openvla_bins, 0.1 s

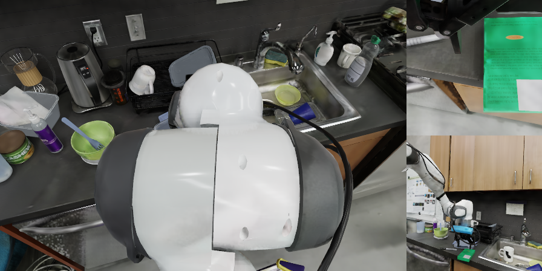R 46 60 896, -6 60 80, 88 -34 32, 89. Camera 927, 1 -61 -79

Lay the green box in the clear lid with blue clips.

130 129 128 127 129 128 255
